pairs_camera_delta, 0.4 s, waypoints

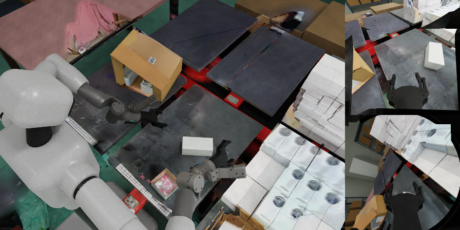R 228 145 1084, 67 -31 68, 21 95 22, 72. L -47 18 1318, 79 11 61, 32 77 -55, 71. Camera 1176, 0 -58 -82

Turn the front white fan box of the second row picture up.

R: position x=+0 y=+0 z=+0 grip=+1 | L: position x=+118 y=+96 z=-63 rotation rx=-0.4 ry=+11.8 rz=+17.8 grip=+1
